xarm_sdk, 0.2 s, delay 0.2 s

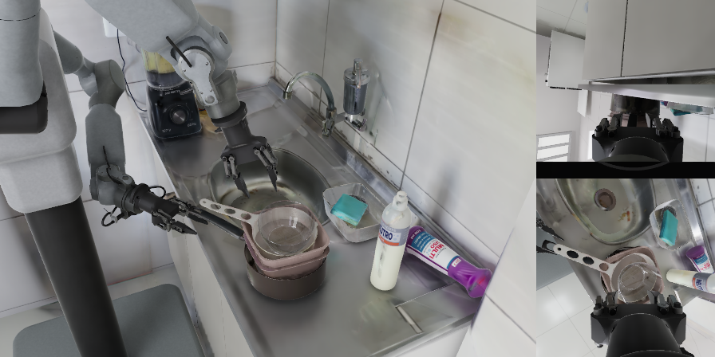R 404 -306 240, 27 -16 -95, 86 -40 31, 59. L 301 -148 46, 60 -79 -10, 79 61 -9, 47. Camera 112 -1018 838, 32 74 -59, 92 -40 0
right.set_servo_cartesian([403.8, -306.4, 240.3, 161.7, 1.6, 64.8])
right.set_gripper_position(560)
left.set_servo_cartesian([301.3, -147.5, 45.8, -139.2, 82.3, 168.4])
left.set_gripper_position(446)

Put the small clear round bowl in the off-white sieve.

right.set_servo_cartesian([406.0, -307.0, 241.4, 161.5, 1.6, 64.7])
right.set_gripper_position(567)
left.set_servo_cartesian([301.4, -147.5, 45.7, -139.2, 82.2, 168.4])
left.set_gripper_position(453)
